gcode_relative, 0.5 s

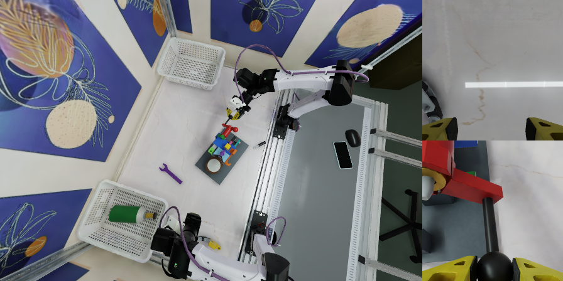R 293 -192 132, 35 71 -61, 90 -44 -1, 21. L 312 330 129, 2 -6 -100, 3 -100 6, 45. Camera 293 115 847, 8 -22 -97, -95 -31 -1

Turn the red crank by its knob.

T1 G91 G1 X-0.3 Y0.9 Z-0.1 A0.0 B0.0 C0.0 S0.0
T2 G91 G1 X-39.4 Y30.3 Z-13.0 A2.3 B10.5 C-7.3 S43.6
